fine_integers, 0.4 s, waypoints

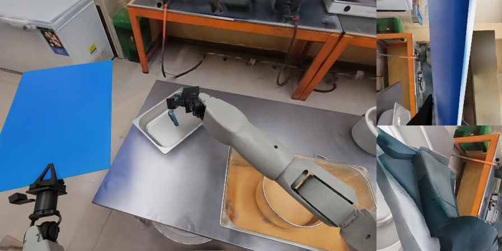R 748 67 218, 76 25 -60, 59 11 80, 15. L 414 539 220, 97 21 10, -10 -2 99, 8. Base. Head 0 55. Camera 161 59 832, 57 0 -82, 0 -100 -1
74790,6742,21813,15111,19130,10170,1478,41449,53930,22048,10362,12778,14164,778,0,0,0,5,9680

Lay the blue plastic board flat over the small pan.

76797,9737,14813,15111,19130,10170,0,41456,53913,21980,10404,12771,14131,0,1,5,49,0,9695
